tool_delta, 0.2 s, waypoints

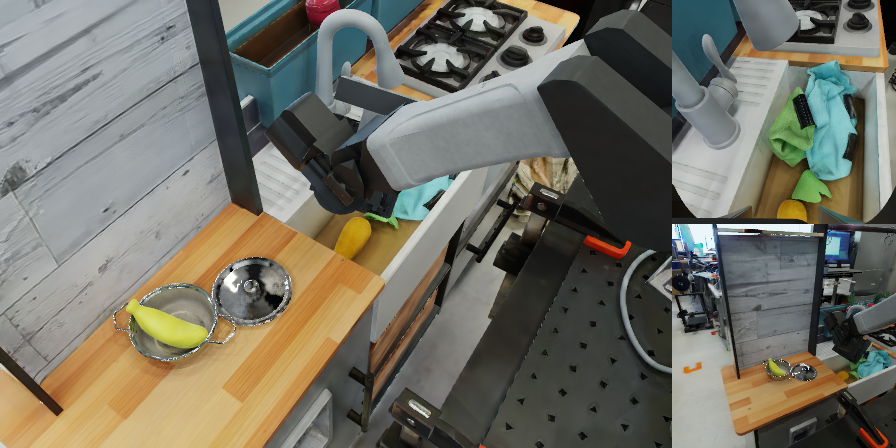R 32 571 519, 21 57 80, 94 12 -33, 57. Camera 603, 0 78 62, 100 0 0

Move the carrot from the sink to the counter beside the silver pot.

R486509501497500497500
